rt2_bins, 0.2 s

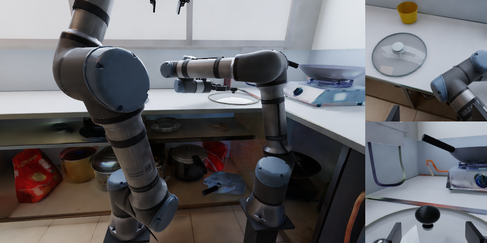R 539 -239 742, 35 -93 -9, -94 -35 -2, 80. L 208 110 1073, 62 17 -77, 26 -97 0, 88. Camera -554 122 935, 93 -9 -35, -10 -100 0

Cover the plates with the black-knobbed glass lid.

0 130 128 129 127 129 127 23 128 128 128 128 128 128 0
